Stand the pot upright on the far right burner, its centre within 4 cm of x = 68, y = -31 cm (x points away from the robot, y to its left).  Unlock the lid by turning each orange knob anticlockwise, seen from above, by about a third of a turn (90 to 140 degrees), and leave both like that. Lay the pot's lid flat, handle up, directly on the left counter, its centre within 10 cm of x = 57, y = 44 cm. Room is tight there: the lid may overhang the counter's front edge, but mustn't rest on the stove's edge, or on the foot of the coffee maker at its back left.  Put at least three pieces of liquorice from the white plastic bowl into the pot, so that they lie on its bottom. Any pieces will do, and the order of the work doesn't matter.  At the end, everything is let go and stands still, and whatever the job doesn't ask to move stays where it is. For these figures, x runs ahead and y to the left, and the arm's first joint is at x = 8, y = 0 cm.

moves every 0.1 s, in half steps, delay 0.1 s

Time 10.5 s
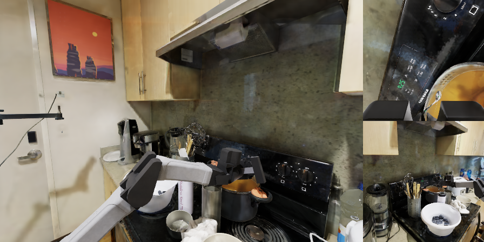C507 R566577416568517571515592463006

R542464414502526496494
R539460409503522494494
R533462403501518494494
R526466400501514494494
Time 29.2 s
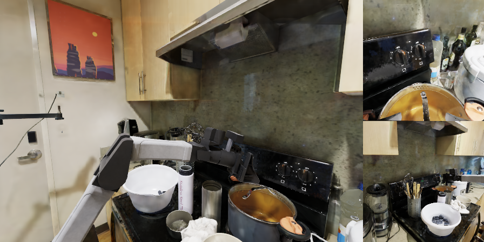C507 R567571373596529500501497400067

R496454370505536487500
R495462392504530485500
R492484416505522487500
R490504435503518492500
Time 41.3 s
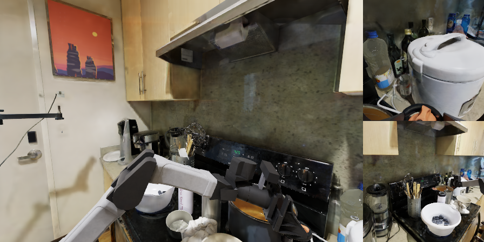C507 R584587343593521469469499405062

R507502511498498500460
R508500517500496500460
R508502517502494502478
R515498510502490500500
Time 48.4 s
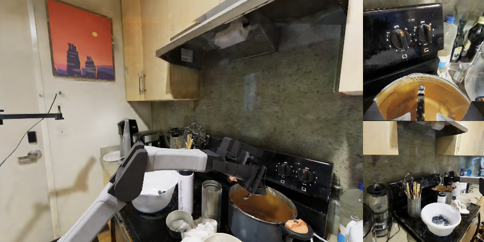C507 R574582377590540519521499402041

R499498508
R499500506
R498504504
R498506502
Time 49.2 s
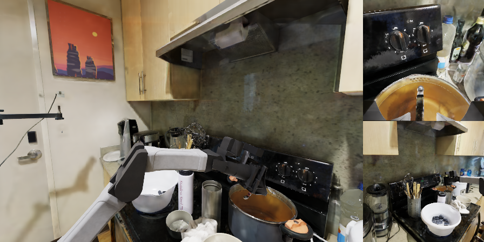C507 R575582377590540518520500402041

hold
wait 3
R499500506500500500481
R497502510500500500481
R497502508500500500472
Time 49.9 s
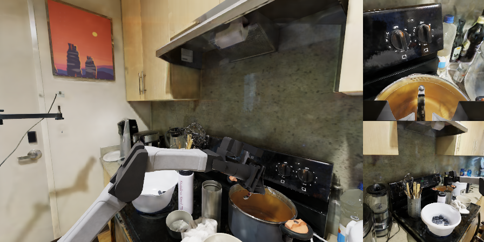C507 R574582378590540518520500402022

R500502504500500500484
R502502498500500500490
R502500500500500500490
R502502498500500500490
hold
R500494498
R500486498502500498490
R498474498503500496490
R496464497503500494490
R494450497505500491490
R491436495505500489490
R489420493506500487490
R487404494508500483490
R483388492508500481490
R481372490510500479490
R478362489509500477490
R476352489511500474490
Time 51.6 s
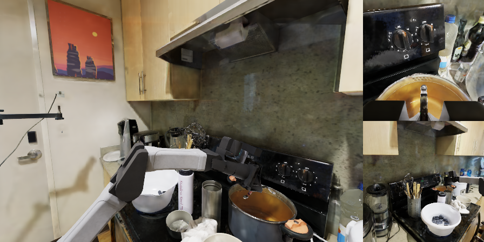C507 R574582379590540518520499402010

R476352489511500474490
R478354489511500474490
R478354489511500474490
R478354489511500474490
R478354489511500474490
R478354489511500474490
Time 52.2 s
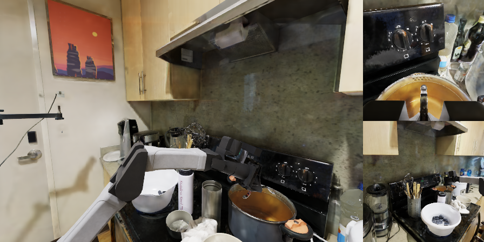C507 R574582379590540518520499402010

R479360490511500474490
R483376490509500477490
R487406494508500483490
R493442495505500489490
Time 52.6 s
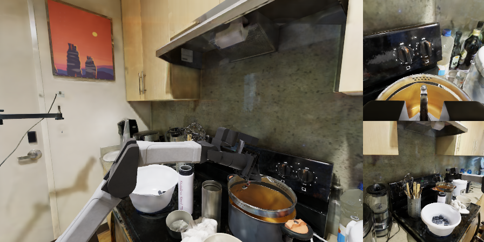C507 R572567378593532519520501402010

R498476498
hold
R504504500
R504502500
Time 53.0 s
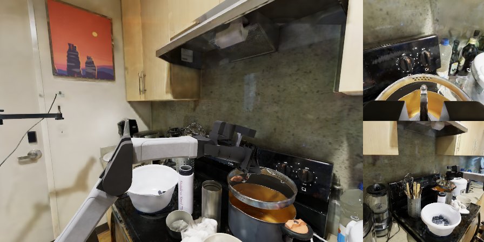C507 R571563378594530519520502402010

R485488494498494502490
R466472488497488506490
R441450479493482511490
R426424471493478511490
R418408474495474505490
R415400482496472498490
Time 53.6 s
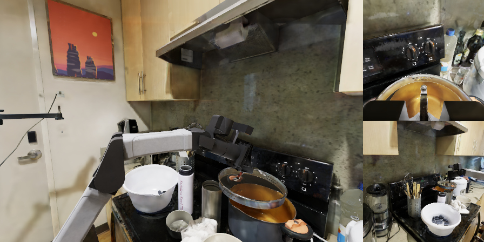C507 R560560375587542527529502404010

R397416518497468494490
R377442549498464496490
R362478573496462498490
R355506598494458503490
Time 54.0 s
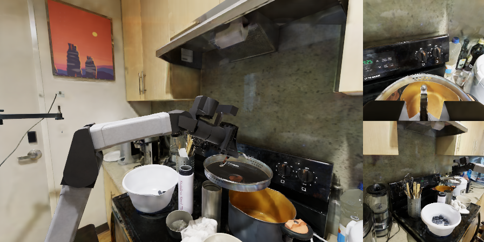C507 R542544376585537538540501409010

R356520608495456505490
R359522600495460505490
R364516591494464503490
R365510585494466501490
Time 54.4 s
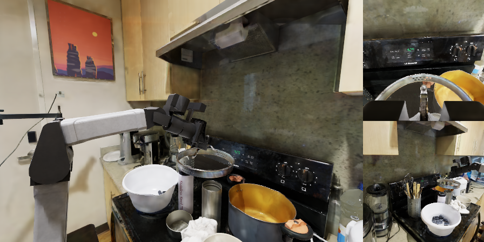C507 R517545394573539556560502420010

R365510587496468500490
R367516587494470501490
R372528588494472503490
R378536589492474503490
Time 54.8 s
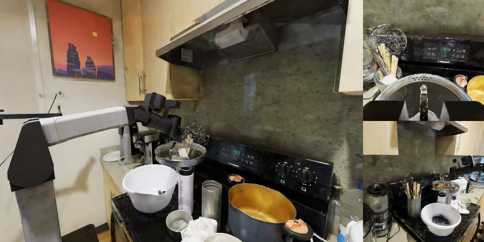C507 R492542410560537571576501435010

R382542593492478503490
R387544596492478503490
R389546598494480503490
R396556603492482503490
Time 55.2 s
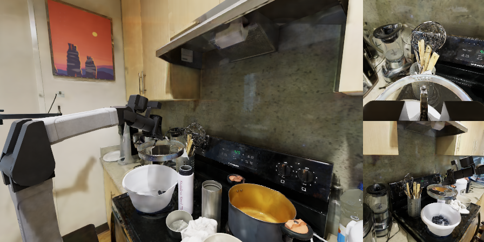C507 R469543426547535581587501450010

R399572611488482503490
R400588619484482504490
R402584623484484504490
R402562625490486501490
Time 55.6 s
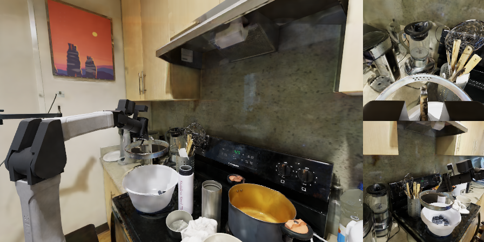C507 R449552442534540585593500463010

R406540622498488498490
R408530620502488498490
R410538620500490498490
R410548620498492498490
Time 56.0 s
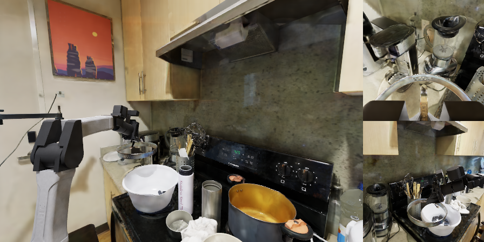C507 R432555460524539589596500473010

R410564622496492498490
R410574618494492499490
R422596602492494499490
R432616587492496499490
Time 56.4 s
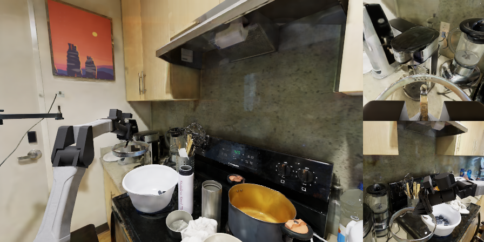C507 R416562479517538591598501481010

R459638561492498497490
R477650545494500497490
R496664521490500497490
R505690505483502496490
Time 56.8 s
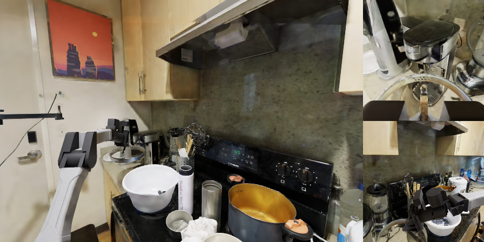C507 R409575487514533593599503484010

R504708498477500495490
R505712495477500495490
R505704495479498496490
R505694491479498496490
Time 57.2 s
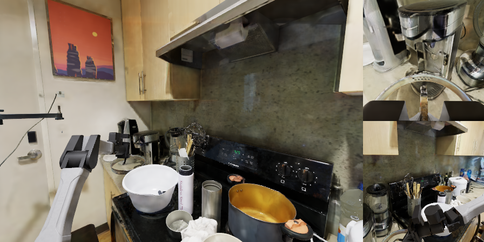C507 R409597488514534593599502484010

R505666489479498496490
R503640490481498496490
R503612490485498496490
R503596492488498497490
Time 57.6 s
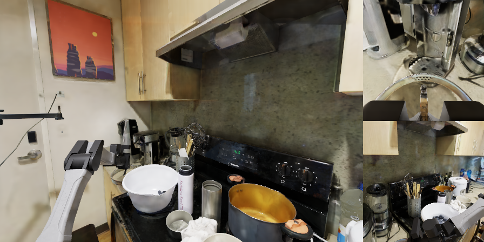C507 R409610487514537592599502484010

R505594489487498495490
R505600487485498496490
R506610485483500496490
R506616483481500496490
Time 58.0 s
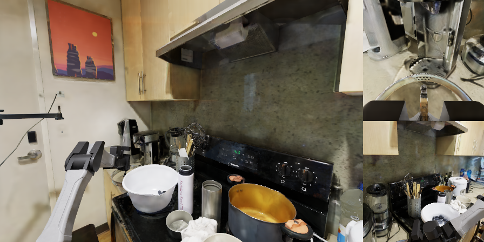C507 R409612488513535593599503485010

R506608483481500496490
R506594483481498496490
R504582485485498496490
R504574485485500496490
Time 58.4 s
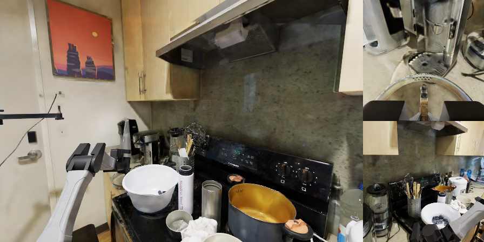C507 R409617488513536592599502485010

R506574485485500496490
R506576485485500496490
R504570485485498496490
R505552487490498497490
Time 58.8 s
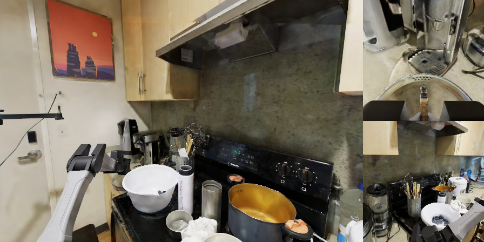C507 R409621487513539591599501485010

R503522496
R504506500
R504506500
R504506500
R506504499
R504504500
R504504500
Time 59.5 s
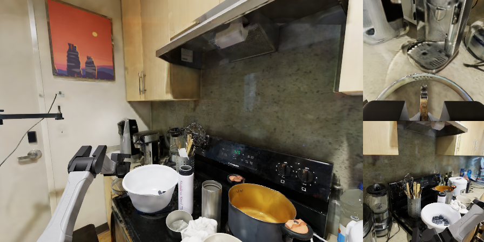C507 R409625486513541590599500486010

R502504498
R502504498
R502504498
R502504498
R502504498
R502504498
R502504498
R502504498
R502504498
R502504498
R502500498498502500531
R502496498498502500531
R502492500498502500527
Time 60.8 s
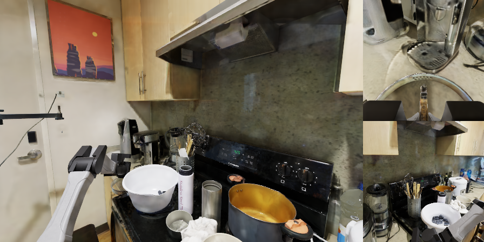C507 R410625486513541590599500486035

R498488498498500500505
R493460495
R493434491
R492390487
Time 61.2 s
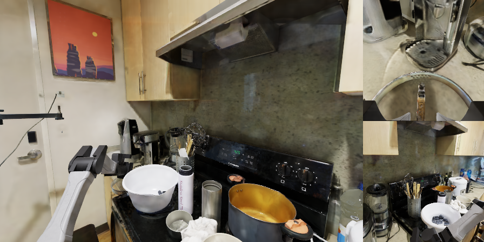C507 R410626485513544589599499485041

R491342491508500501500
R496316486508500501500
R500314480506500501500
R512318462495500505500
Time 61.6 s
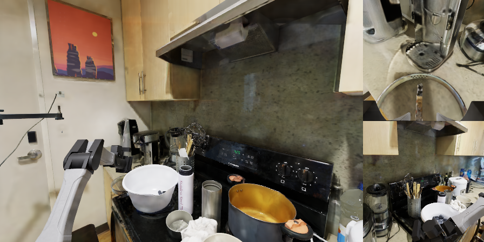C507 R411610480514549586599498485041

R525322445485498506500
R542332430481498508494
R551340421481496510494
R559372408479494511500
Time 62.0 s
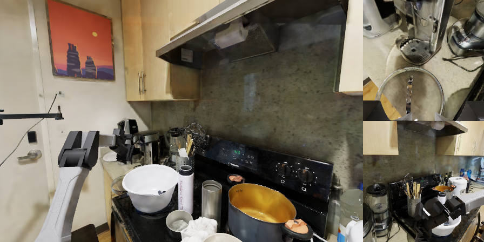C507 R418593469515564575599496484034

R562402400479492511500
R567436391477492511500
R569454389475490509500
R567466387475488509500
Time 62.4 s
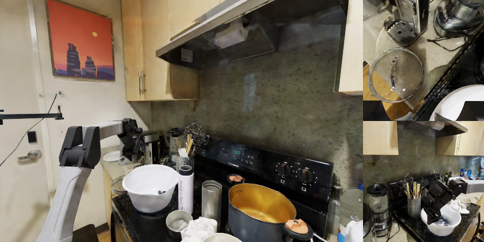C507 R435584448512580559599498483034

R567476385473488509500
R556498397475488507500
R547518404473488507500
R528548414471488508500
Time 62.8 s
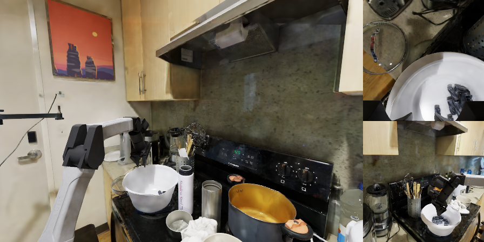C507 R448584433509589546599499484034

R517570421469488508500
R510582430471490508500
R509586439472490505500
R506578449476492505500
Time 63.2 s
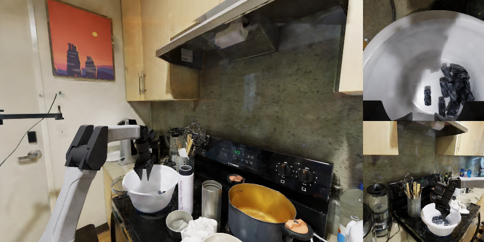C507 R454599419504596528599499488034

R506574453476494505500
R500548470484496504500
R498532480488496503500
R493520489492498503500
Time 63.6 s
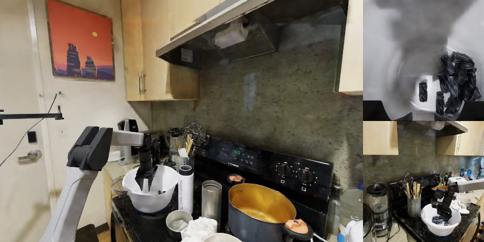C507 R455606415502598522599500490034

R491516491492498501500
R491516489492500503500
R491516489492500503500
R491514491492500503500
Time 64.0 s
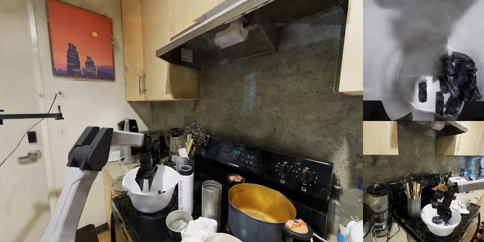C507 R455607414502598522599500490034

R493510493494500501500
R493504495
R496500497
R498498498
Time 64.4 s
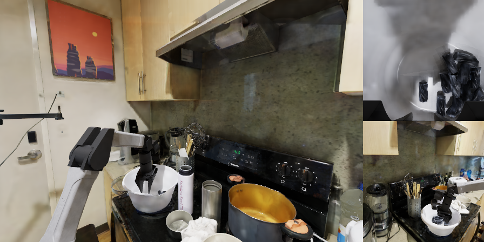C507 R455608414501598520599501490034

hold
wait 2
R498516504500496500500
R499536510500494500500
R500550514500492500500
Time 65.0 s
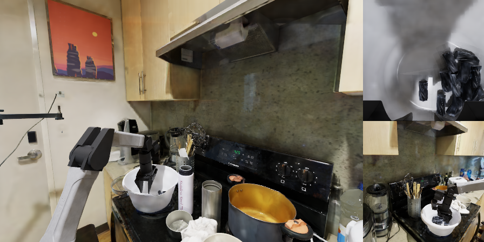C507 R455610414502598519599500490034

R500556514500490500500
R497544512500490500500
R495532513500490502500
R498524514502492500500
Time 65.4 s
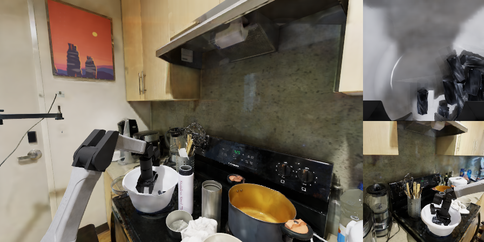C507 R456617414501598518600501492034

R498524514504492500500
R497526512504494500500
R495528511502494500500
R495520511
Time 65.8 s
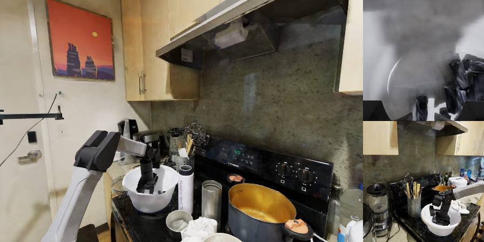C507 R456621415501598518600500493034

R495512509
R497504508
R497502508
R497502508
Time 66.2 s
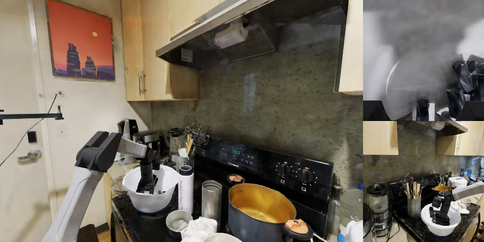C507 R456623415501598518600500493034

R497502508
R497502506
R498500504
hold
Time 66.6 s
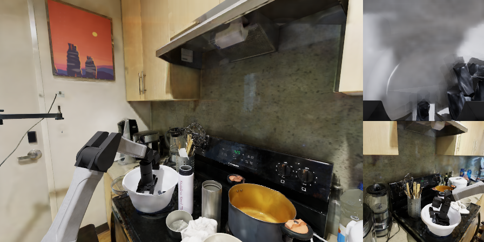C507 R455623416501598519600500495034

hold
hold
R500500502500500502465
R500500502500500502465
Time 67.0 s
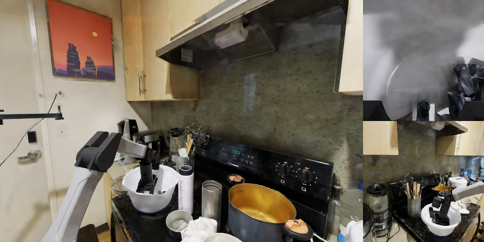C507 R455623416501598519600500495020

R500500502500500502480
R500500502500500502488
R500500502500500502488
R500498502500502500488
R500472502
R500446502
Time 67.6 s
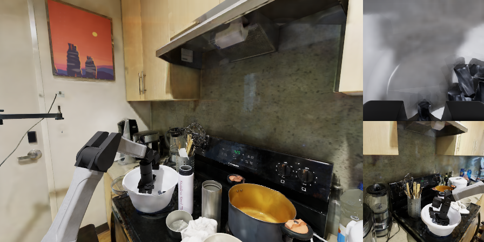C507 R455623416501598518600500495012

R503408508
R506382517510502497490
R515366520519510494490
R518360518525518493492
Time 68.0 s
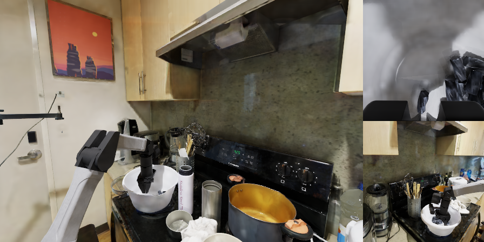C507 R455610416500599516600501495000

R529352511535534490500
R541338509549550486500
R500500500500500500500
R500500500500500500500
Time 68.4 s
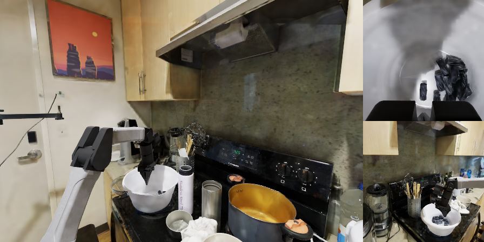C507 R457597417504597525599500485000

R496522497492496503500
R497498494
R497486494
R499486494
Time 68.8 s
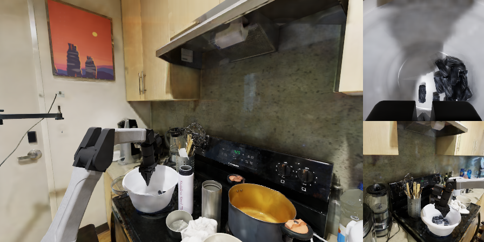C507 R457601418502597523599501486000

R497508490500500498533
R494530487500500498533
R492550483498500498525
R492550481
R492542485500500496500
